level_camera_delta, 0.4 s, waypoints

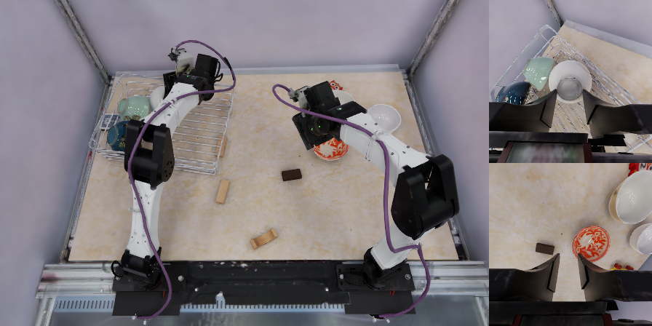R 175 829 533, -13 86 50, 90 -11 43, 38. L -258 833 715, -68 47 56, 73 34 60, 54. Camera 957, -3 88 48, 100 3 0

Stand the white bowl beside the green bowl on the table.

R463437498499503530501 L509462492498500501460
